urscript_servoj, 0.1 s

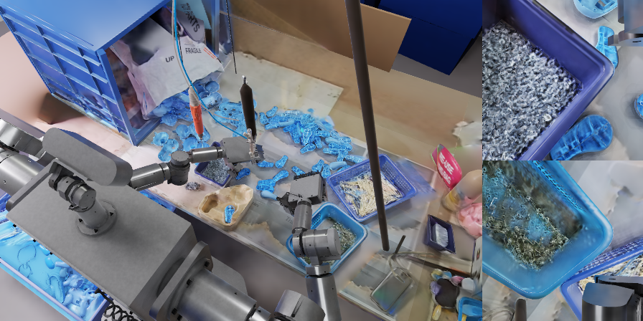R joints -90 79 -125 122 161 47 -5, 485 -281 174, 2 -31 -95, -99 10 -6, 81, tips -59 -47 147, -84 -141 146, -59 -159 143, -6 -90 64. L joints -110 -108 -78 47 -85 -14 -54, 557 31 89, -4 22 -97, 97 -23 -10, 82, tips -59 67 139, -74 157 130, -54 185 130, -11 105 32. Camera -97 -384 1211, 49 31 -82, 52 -85 -1
servoj([-1.5698, 1.3757, -2.1863, 2.1223, 2.8169, 0.8199, -0.0816]) # right
rq_move(88) # right
set_thumb([-0.059, -0.047, 0.147]) # right
set_index([-0.084, -0.141, 0.146]) # right
set_middle([-0.059, -0.159, 0.143]) # right
set_ring([-0.006, -0.090, 0.064]) # right
servoj([-1.9112, -1.8877, -1.3585, 0.8222, -1.4886, -0.2423, -0.9360]) # left
rq_move(94) # left
set_thumb([-0.059, 0.067, 0.139]) # left
set_index([-0.074, 0.157, 0.130]) # left
set_middle([-0.054, 0.185, 0.130]) # left
set_ring([-0.011, 0.105, 0.032]) # left

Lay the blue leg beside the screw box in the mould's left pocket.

rq_move(83) # right
set_thumb([-0.059, -0.048, 0.147]) # right
set_index([-0.083, -0.140, 0.146]) # right
servoj([-1.9119, -1.9626, -1.4603, 0.7279, -1.7097, -0.2535, -0.5692]) # left
rq_move(88) # left
set_thumb([-0.059, 0.068, 0.139]) # left
set_index([-0.074, 0.156, 0.130]) # left
